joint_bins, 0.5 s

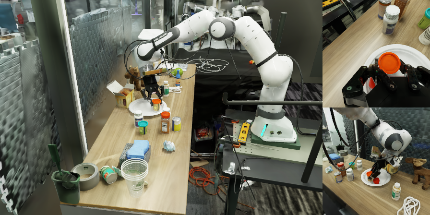R joints -18 46 11 -82 14 96 33, 593 2 47, -43 45 -78, 72 69 0, 50. Camera 201 1320 769, 23 -85 -48, -96 -27 0

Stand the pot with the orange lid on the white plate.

128 128 128 129 128 127 128 223
